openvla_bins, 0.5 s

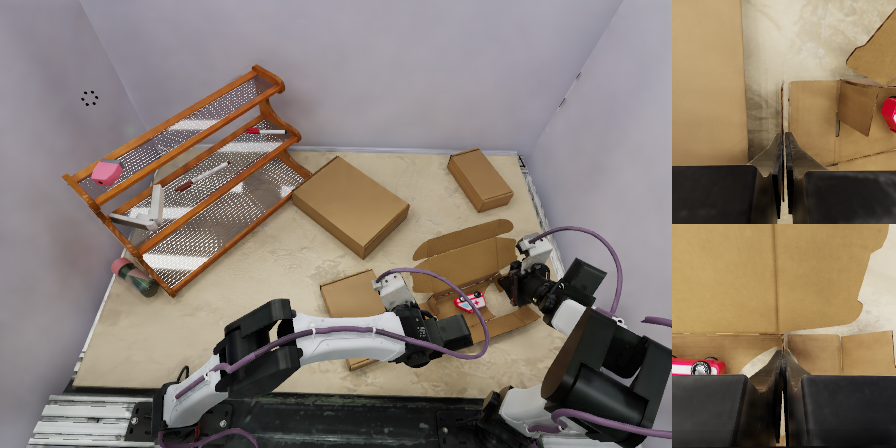R 394 132 897, -30 -35 89, 94 -27 21, 1. L 166 222 843, 6 -14 99, 87 -47 -12, 1. Camera 856, 0 -56 -83

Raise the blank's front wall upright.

126 129 127 125 128 129 65 128 128 128 128 128 128 0
